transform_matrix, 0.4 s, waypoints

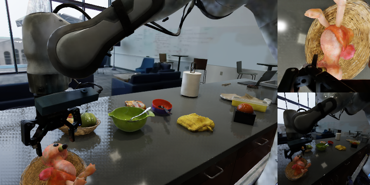R 410 513 148, -1 -2 -100, -22 97 -2, 87. Camera -48 588 439, 76 -59 -28, -60 -80 5
matrix: -0.974 -0.225 -0.013 0.410 -0.225 0.974 -0.019 0.513 0.017 -0.016 -1.000 0.148; gripper: 0.087

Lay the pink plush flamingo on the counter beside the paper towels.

matrix: -0.974 -0.226 -0.006 0.401 -0.226 0.974 -0.007 0.506 0.007 -0.005 -1.000 0.050
